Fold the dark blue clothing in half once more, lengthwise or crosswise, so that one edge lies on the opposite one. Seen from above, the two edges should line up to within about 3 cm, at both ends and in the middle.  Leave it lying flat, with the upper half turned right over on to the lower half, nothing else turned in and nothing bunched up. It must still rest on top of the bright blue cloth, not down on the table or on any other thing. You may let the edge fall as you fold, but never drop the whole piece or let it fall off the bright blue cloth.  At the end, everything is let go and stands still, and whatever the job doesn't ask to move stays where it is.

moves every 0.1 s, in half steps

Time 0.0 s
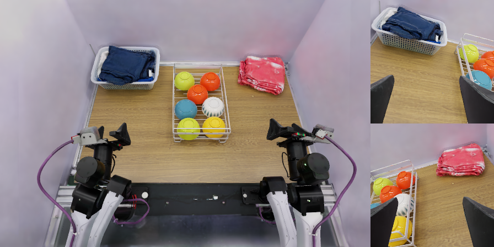C561 R593661343507491599596529496085 L439667341494490599597474503086

L492504527496500502500
L483510557493502503500
L479512583492504506500
L521504574495528504500
L543488575502540506500
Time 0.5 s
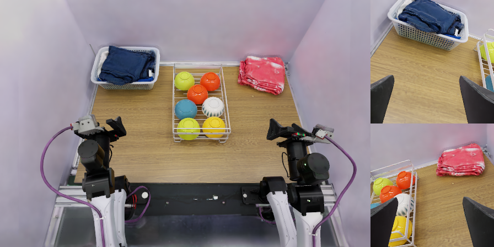C561 R593661343507491599596529496085 L432674351486502599596475514086

L520472572510528509500
L499472583510518509500
L492478569508510509500
L488476568509508511500
L486468569511508515500
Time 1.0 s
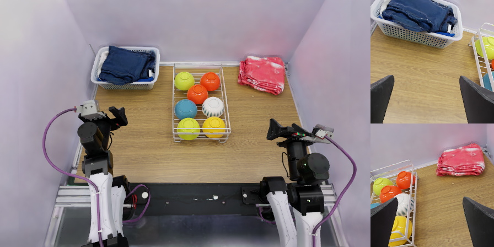C561 R593661343507491599596529496085 L432677365495507600597475507086

L479466583512508517500
L482466569511506515500
L480448570515506515500
L479432572519506518500
L474424587519506520500
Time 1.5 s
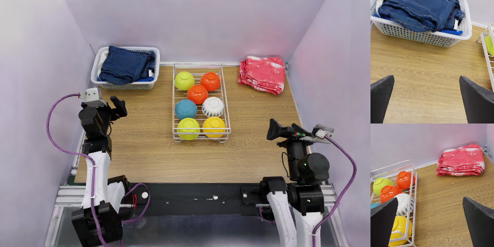C561 R593661343507491599596529496085 L429683378497515599597478506086

L477432573518504516500
L474450572513504516500
L474450572513506516500
L471440589516506517500
L475442574515506515500
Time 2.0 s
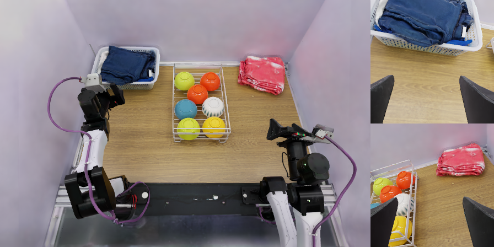C561 R593661343507491599596529496085 L425685393498520598598481505086

L475450574513506514500
L473450575511506515500
L469450591512506517500
L472454573511504515500
L474460572510504513500
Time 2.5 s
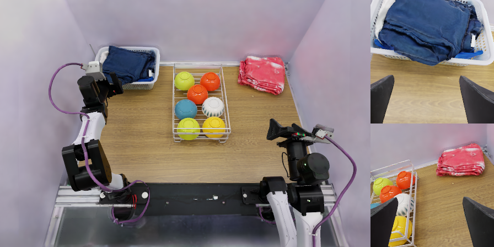C561 R593661343507491599596529496085 L421687407499524597599485504086

L473458575508506514500
L468458588508506514500
L474466572506506513500
L477474558503504512500
L479474548502504510500
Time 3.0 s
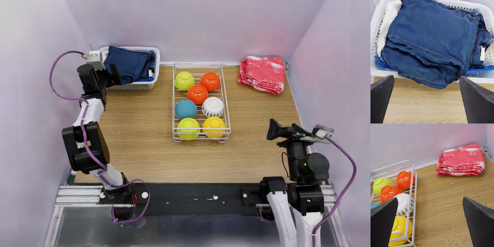C561 R593661343507491599596529496085 L417687420500525597599489503086

L479468548504504509500
L481470543504504509500
L484474533504504509500
L486472528504504509500
L487470525506504508500
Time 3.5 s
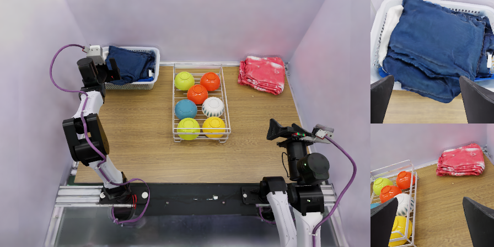C561 R593661343507491599596529496085 L415688427500528596600491502086

L486468523505504507500
L486468523505504507500
L486470523505504507500
L489470520507504506500
L490470513507504506500
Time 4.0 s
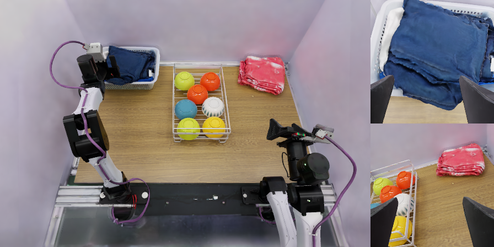C561 R593661343507491599596529496085 L414688430500529596600492502086

L491468508507504506500
L491464508509504507500
L491462508509504507500
L491464508509502507500
L492466508509502505500
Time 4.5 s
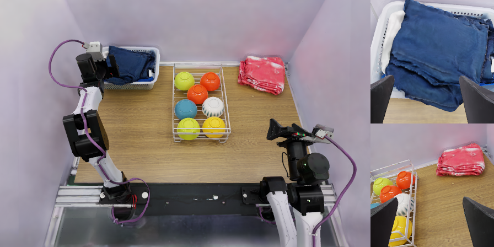C561 R593661343507491599596529496085 L414686431501528596600493501086

L495478504506502504500
L499490503
L500494500
L500496500
L500496500
L500496500
L498496501
L500496500
L500496500
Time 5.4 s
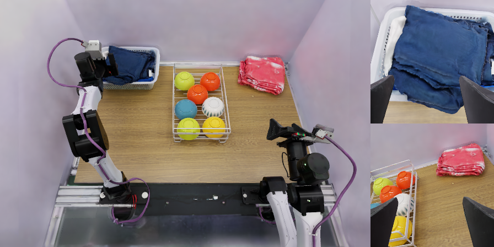C561 R593661343507491599596529496085 L413684431501526596600495500086

hold
hold
hold
hold
L490518522495500498483
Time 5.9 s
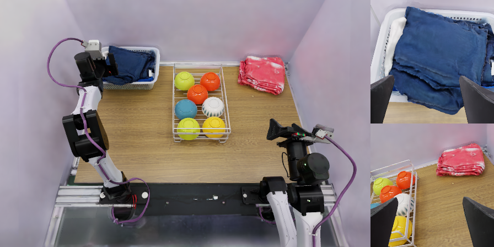C561 R593661343507491599596529496085 L413684431501526597600495500086

L479536544490502498483
L468552564484502498487
L465576565477504497481
L469590559472506497482
L473588555472508495488
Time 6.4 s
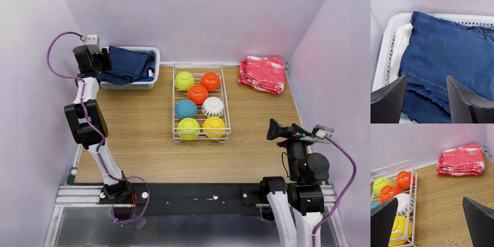C561 R593661343507491599596529496085 L406690445502530595600494500051

L477586553472508497483
L479586548472508497484
L484580535474506496488
L492580521474506496500
L496576511476504495500
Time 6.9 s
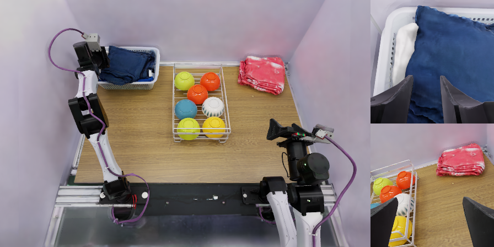C561 R593661343507491599596529496085 L402700455505538592600494498035

L500562504481504497500
L504558498483502496500
L505556496486502497500
L505550496488502498500
L506544498490502498500
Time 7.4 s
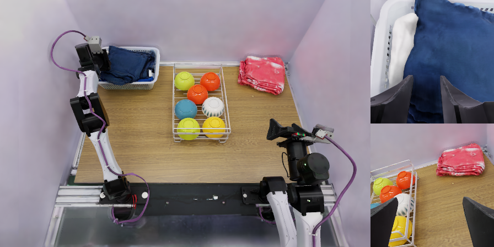C561 R593661343507491599596529496085 L401706456505542590600493497035

L506544498490502498500
L506544499490502498500
L506548499490502498500
L504550500490502498500
L504552500490502498500
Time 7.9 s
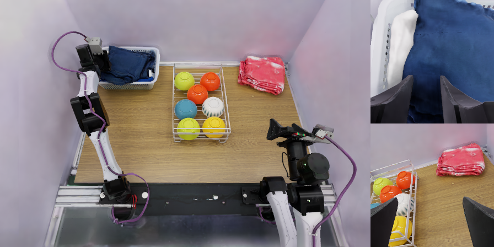C561 R593661343507491599596529496085 L401708456506543590600493497035

L506548499490502498465
L506548498488502498465
L505550496488500498478
L499552494487498499492
L499550492487498499492
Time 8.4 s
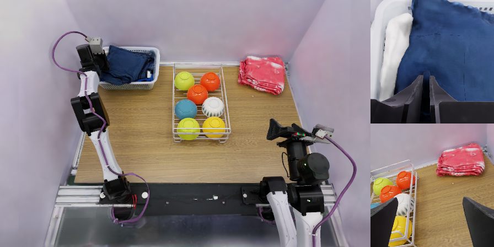C561 R593661343507491599596529496085 L402708457507542591600493496009

L501550491487498499492
L501548491487498499492
L501546491487498499492
L502544490488500498492
L502542490488500498492
